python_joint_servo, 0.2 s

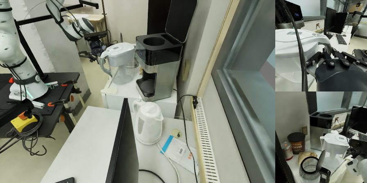R joints 28 15 13 -135 -68 95 -26, 448 87 190, 38 -87 -31, -91 -40 0, 26. Camera 669 -717 645, 1 75 -66, 100 -1 0
arm.servo_j([0.495, 0.261, 0.236, -2.364, -1.195, 1.655, -0.454])
arm.gripper.move(0.026)

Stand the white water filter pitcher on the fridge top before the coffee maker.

arm.servo_j([0.490, 0.265, 0.232, -2.364, -1.199, 1.674, -0.454])
arm.gripper.move(0.000)
